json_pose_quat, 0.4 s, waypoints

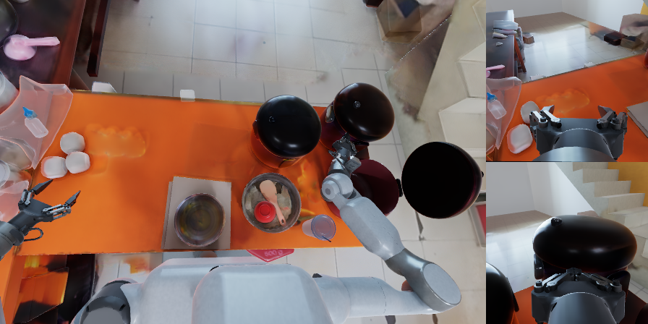R 549 -545 206, 84 -43 -35, -47 -88 -4, 0. L 299 454 258, 77 -30 -56, -37 -93 -3, 89. Camera 154 25 1076, 28 -14 -95, -1 -99 15
{"right": {"position": [0.549, -0.545, 0.206], "rotation": [0.120, 0.793, -0.210, 0.559], "gripper": 0.000}, "left": {"position": [0.299, 0.454, 0.258], "rotation": [0.078, 0.866, -0.174, 0.462], "gripper": 0.089}}

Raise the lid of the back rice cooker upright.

{"right": {"position": [0.557, -0.556, 0.239], "rotation": [0.117, 0.786, -0.216, 0.567]}}
